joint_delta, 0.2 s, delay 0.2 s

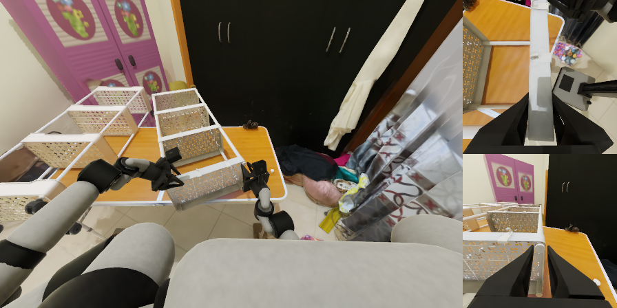R joints 34 15 -26 -126 -11 0 -3, 479 14 186, 91 41 1, 41 -91 0, 24. L joints 42 72 49 -139 32 31 -64, 402 258 188, 26 -58 -77, -91 -41 0, 35. Torso joints 677. Base. Camera 66 60 657, 71 2 -70, 2 -100 0

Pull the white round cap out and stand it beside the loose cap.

R500499498500498501502481 L498500501500503502497487 B500500500
